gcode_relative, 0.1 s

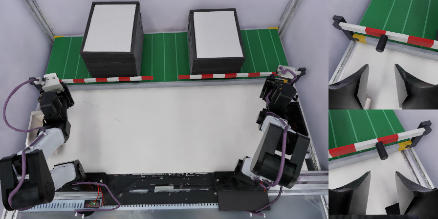R 346 -462 126, 90 -34 -29, -33 -94 9, 42. L 329 403 130, 89 35 -29, 34 -94 -10, 42. Camera -177 -51 953, 46 3 -89, 0 -100 -4

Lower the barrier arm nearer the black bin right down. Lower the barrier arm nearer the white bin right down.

T1 G91 G1 X-6.6 Y3.8 Z12.6 A-0.6 B-1.0 C0.0 S43.7
T2 G91 G1 X-4.1 Y-6.5 Z14.7 A0.4 B-1.7 C-0.5 S42.7
